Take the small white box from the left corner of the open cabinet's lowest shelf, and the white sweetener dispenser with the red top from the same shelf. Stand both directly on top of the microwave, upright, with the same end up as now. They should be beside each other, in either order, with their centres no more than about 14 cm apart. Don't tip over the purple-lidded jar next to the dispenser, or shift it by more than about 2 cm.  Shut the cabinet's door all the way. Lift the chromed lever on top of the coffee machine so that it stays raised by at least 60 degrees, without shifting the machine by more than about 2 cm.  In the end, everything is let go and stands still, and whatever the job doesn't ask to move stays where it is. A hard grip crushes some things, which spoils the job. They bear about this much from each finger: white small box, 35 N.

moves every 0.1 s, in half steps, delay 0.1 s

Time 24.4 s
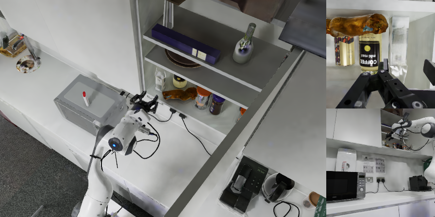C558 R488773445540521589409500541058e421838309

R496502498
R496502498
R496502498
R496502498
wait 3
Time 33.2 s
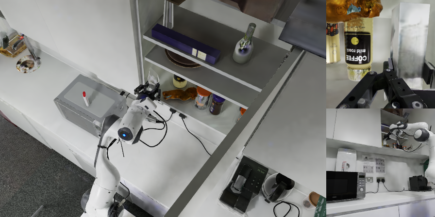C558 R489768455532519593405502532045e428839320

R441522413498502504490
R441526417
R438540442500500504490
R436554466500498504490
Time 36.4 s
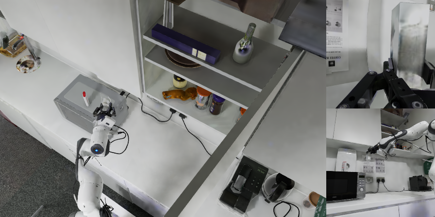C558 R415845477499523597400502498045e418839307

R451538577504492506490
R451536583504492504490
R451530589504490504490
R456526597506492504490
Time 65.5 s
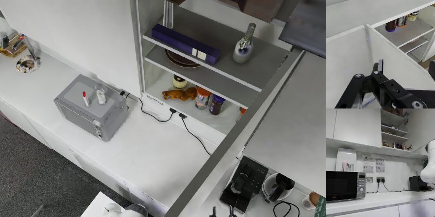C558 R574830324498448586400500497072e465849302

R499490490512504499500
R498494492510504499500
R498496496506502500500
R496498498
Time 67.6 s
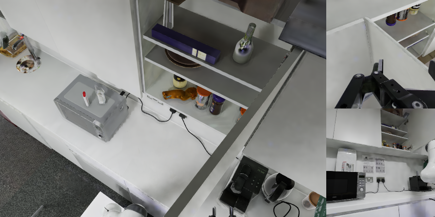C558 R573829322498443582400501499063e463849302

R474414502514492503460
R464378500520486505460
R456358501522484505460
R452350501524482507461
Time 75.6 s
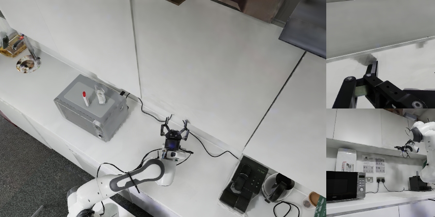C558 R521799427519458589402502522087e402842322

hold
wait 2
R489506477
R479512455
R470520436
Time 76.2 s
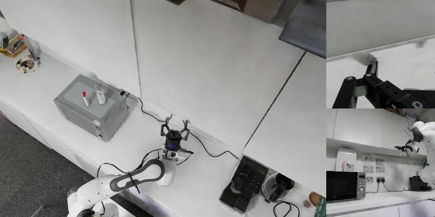C558 R522798424519458589402501521087e401842321

R464528428
R458530432
R461526452
R463526460
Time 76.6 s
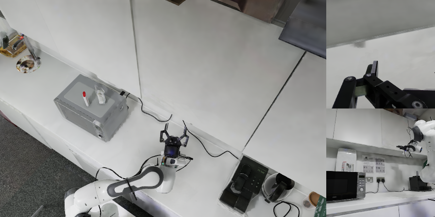C558 R519800416519457588402501522087e396843319

R466524466
R470524468
R472522470
R474522472
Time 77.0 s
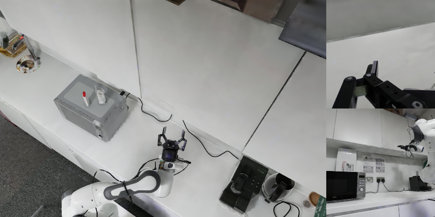C558 R517801413519458588402501522087e393845318

R477520477
R477518477
R477518477
R477518477
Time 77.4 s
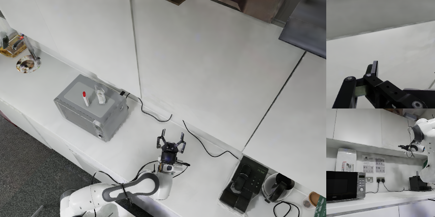C558 R516802410519458589402501522087e391845318

R479516481
R481514487
R481514491
R484514493
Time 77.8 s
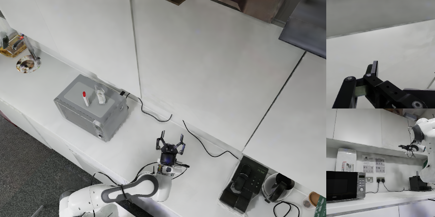C558 R516802409519458589402501522087e390846317

R484514493
R483512491
R486510493
R490506493
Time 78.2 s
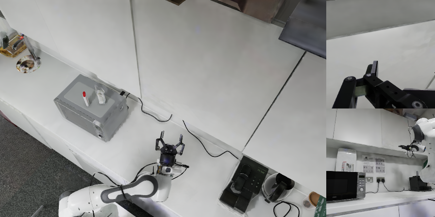C558 R514803408519458589402502521087e389846317

R494504496
hold
hold
R504500500
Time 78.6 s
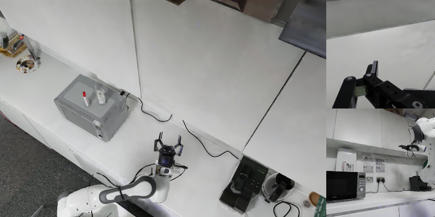C558 R513804408519458589402502521087e388847317

R504498502
R504498502
R504498502
R504498502
R504498502
R504498502
R504498502
R504498502
R504498502
R504498502
R504498502
R502496502
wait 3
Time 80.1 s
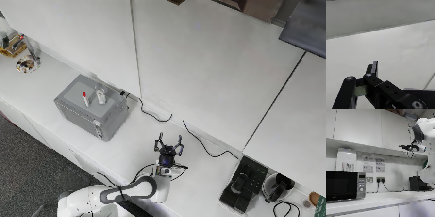C558 R514803408519458589402502521087e388847317

hold
hold
hold
hold
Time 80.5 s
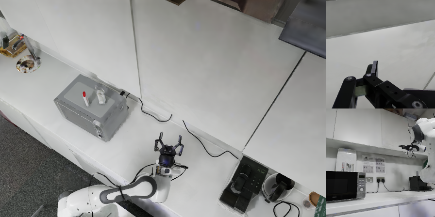C558 R514803408518458589402502521087e388847317

hold
hold
hold
hold
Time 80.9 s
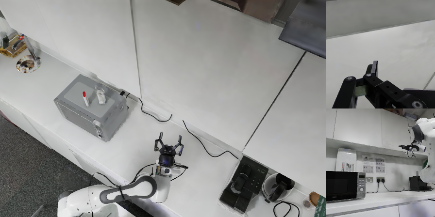C558 R513804408518458589402502521087e388847317

hold
hold
hold
hold
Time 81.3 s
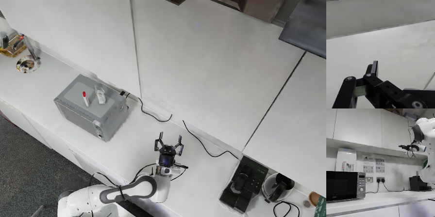C558 R514804408518458589402502521087e388847317

done
